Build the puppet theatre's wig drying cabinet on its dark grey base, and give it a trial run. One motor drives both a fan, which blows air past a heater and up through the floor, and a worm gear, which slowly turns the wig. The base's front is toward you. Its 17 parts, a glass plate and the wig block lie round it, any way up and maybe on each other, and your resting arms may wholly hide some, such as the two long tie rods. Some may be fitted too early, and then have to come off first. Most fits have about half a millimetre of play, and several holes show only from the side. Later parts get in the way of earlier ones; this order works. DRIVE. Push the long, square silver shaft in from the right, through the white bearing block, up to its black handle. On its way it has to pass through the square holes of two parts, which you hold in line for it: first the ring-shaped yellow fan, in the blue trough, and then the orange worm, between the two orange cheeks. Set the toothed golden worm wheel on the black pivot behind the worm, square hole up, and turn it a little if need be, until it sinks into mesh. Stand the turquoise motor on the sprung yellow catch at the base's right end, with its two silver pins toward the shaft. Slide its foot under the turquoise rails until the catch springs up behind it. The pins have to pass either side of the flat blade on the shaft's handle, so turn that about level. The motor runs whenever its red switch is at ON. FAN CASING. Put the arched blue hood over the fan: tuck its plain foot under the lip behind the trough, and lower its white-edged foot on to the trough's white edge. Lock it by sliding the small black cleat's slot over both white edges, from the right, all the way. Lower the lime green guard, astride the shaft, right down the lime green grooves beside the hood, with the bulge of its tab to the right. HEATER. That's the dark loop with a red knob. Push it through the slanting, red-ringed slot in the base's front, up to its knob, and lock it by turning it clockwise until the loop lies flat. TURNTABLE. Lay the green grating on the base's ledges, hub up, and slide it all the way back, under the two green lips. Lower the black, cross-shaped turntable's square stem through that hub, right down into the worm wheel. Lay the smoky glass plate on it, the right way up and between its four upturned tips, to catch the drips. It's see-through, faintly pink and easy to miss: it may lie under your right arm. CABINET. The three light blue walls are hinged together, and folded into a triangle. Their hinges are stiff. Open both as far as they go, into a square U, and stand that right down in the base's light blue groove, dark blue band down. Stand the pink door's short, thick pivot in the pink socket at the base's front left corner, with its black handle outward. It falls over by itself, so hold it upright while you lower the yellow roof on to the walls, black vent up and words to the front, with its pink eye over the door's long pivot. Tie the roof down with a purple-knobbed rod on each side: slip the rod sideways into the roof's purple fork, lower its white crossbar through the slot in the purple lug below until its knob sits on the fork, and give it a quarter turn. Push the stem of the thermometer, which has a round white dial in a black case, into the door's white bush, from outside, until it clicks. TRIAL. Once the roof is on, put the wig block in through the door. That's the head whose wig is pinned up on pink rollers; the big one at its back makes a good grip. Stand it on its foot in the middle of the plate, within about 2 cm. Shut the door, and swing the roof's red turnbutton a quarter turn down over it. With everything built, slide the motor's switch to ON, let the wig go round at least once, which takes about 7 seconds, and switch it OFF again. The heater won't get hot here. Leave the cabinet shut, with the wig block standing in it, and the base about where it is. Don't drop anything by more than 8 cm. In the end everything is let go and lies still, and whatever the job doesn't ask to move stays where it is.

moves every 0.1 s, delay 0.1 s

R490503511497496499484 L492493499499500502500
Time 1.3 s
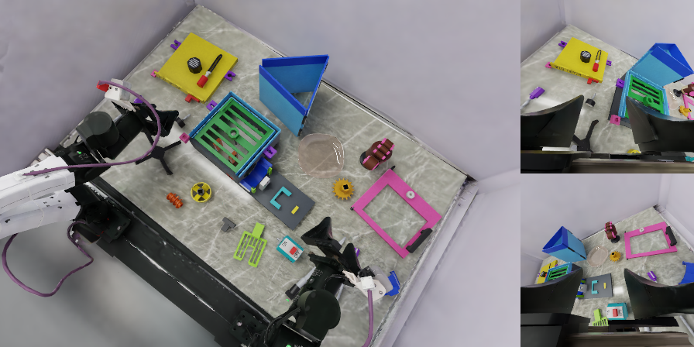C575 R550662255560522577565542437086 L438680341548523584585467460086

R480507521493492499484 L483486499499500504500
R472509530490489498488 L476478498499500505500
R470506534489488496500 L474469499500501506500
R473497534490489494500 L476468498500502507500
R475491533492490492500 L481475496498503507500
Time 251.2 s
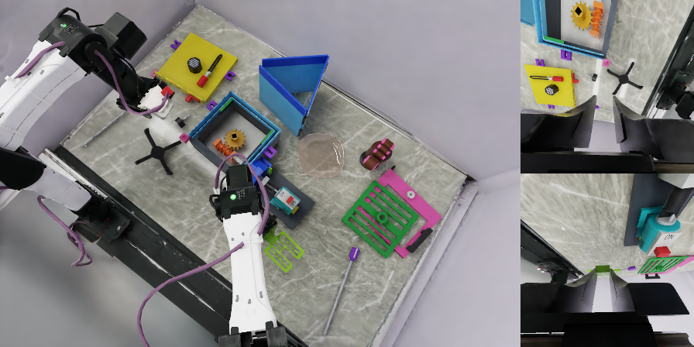C575 R507695255514599492570496571026 L437669330538590481452502412034

R498425512516497516490
R498436514517497518490
R497447517518496520490
R496465520518496521490
R494474524519495522490
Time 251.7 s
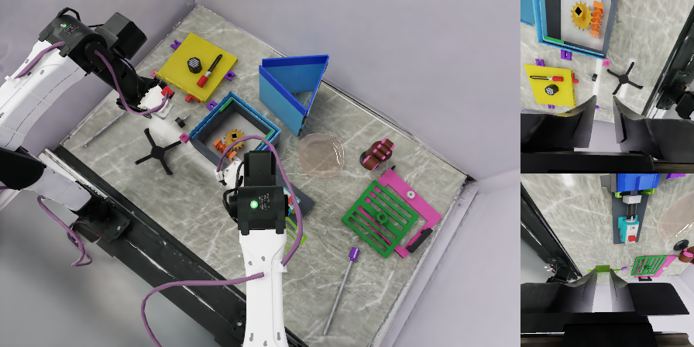C575 R509670263493599511571497571026 L437669330538590481452502412034

R492481528521495523490
R491481535524495524490
R491482540527496525490
R491484541528496525490
R490487541528495524490
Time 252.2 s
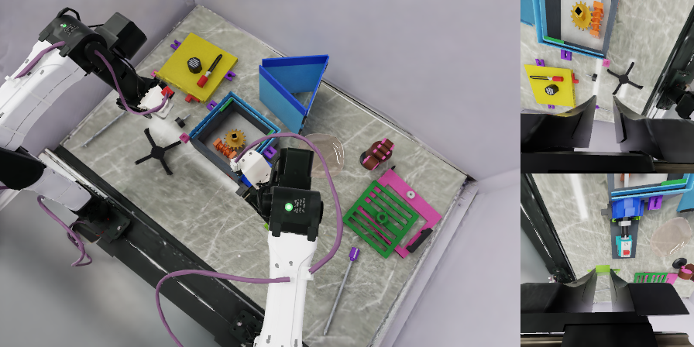C575 R509668270468591525571505571026 L437669330538590481452502412034

R490487541529495524490
R490486542531495523490
R491485542532496523490
R492484541532496522490
R492482542533496522490
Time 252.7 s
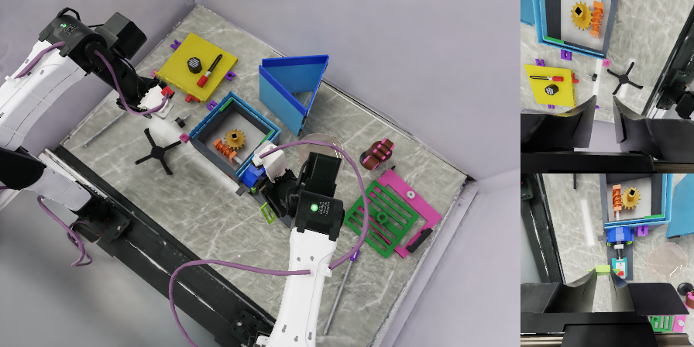C575 R508671279448575540569510571026 L437669330538590481452502412034

R492481539532497520490
R492480536530497519490
R492484531526497514490
R493485527522497511490
R494485522519498508490
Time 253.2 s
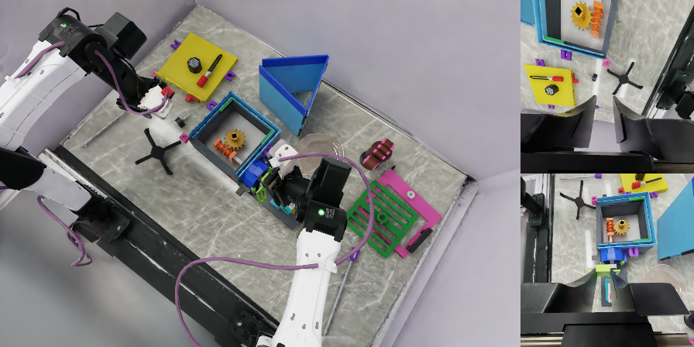C575 R507675289433550555567508574026 L437669330538590481452502412034

R495488517515498506490
R495491513512498504490
R495493511510498503490
R494496510509498502490
R495499509508499502490
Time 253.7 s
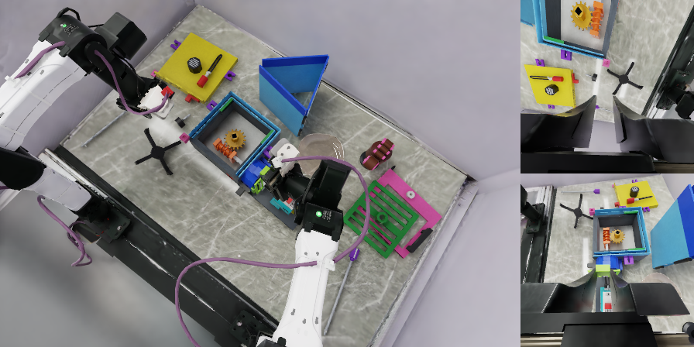C575 R506675293431542559567504574026 L437669330538590481452502412034

R496498507507499502490
R495495506507498502490
R496492506507498501490
R495492505506498501490
R495492505506498502490
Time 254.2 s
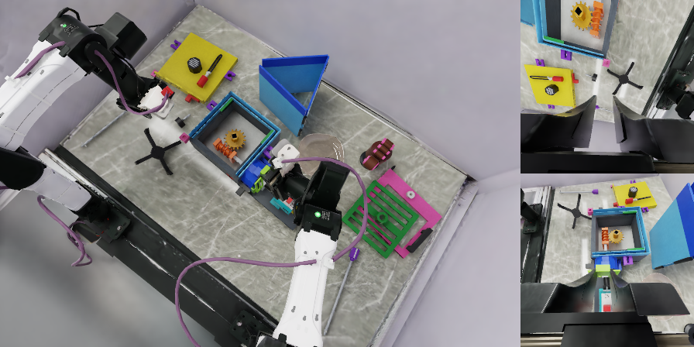C575 R506676294432541560568504574026 L437669330538590481452502412034

R495492505506498502490
R495493504506498501490
R496493503505498501490
R497494503504498500490
R498494502
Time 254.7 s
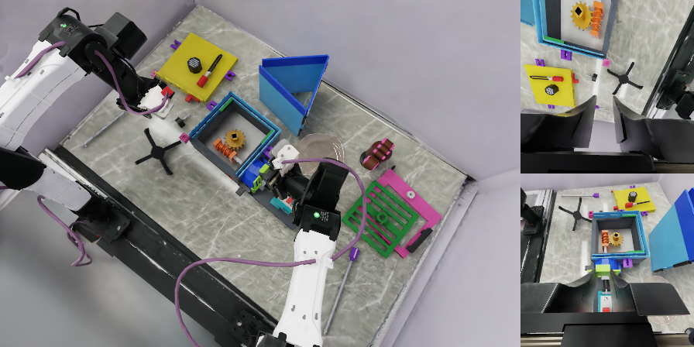C575 R505676295430538561567502575026 L437669330538590481452502412034

R500496501
R500497500
R501498500
R501498500
R501498500
R501498500
R501498500
R501498500
R501498500
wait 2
R501498500
R501498501
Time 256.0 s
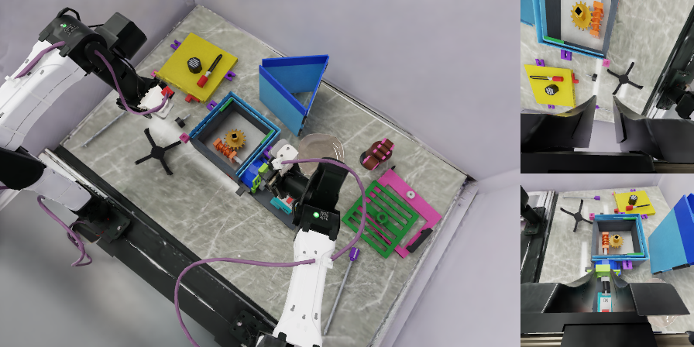C575 R505675295430537561566502575026 L437669330538590481452502412034

R501498501
R501498501
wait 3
R500501500502501502490
R501503500505501505490
R500503500504501505490
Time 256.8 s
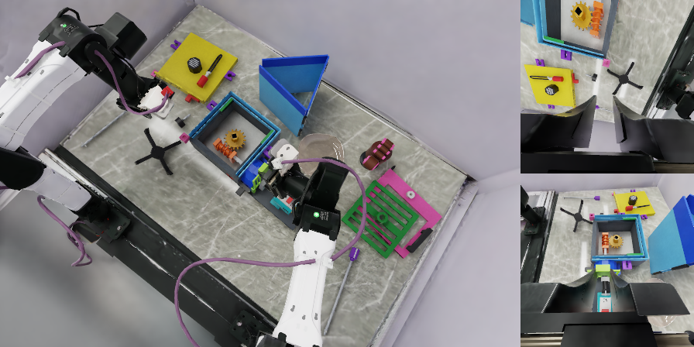C575 R505675296430536561566501575026 L437669330538590481452502412034

R500504498503500504490
R499500499502500503490
hold
R500502497
R500503496
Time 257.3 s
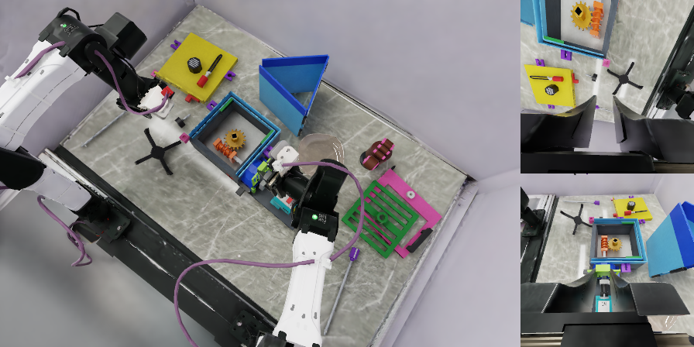C575 R504675296429533562565499576026 L437669330538590481452502412034

R500503497
R500502498
hold
hold
hold
